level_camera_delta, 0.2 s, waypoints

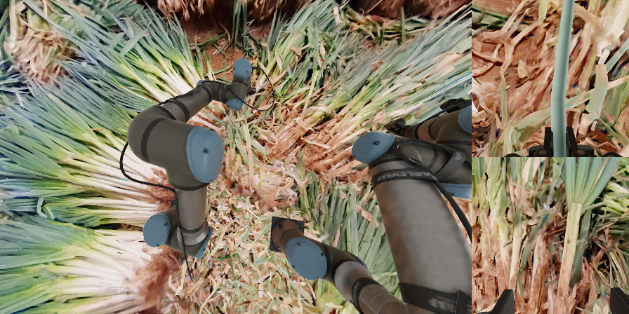R 589 518 169, 45 87 18, 59 -15 -79, 87. L 8 740 560, 6 94 33, 100 -3 -9, 13. Camera 947, -7 98 21, 100 7 0

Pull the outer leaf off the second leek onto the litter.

R500500500500500500499 L579559410499511503499
